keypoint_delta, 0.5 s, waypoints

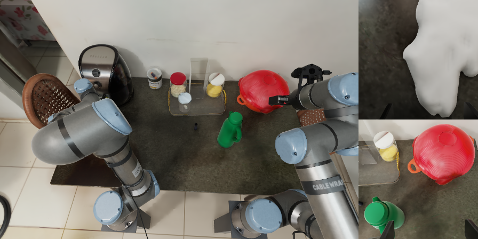R 400 608 444, 2 87 50, 100 0 -4, 88. L -437 978 587, 0 100 0, -92 0 40, 87. Camera 1035, 0 85 52, 100 0 0

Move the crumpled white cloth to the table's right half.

L485545506497499504503499495
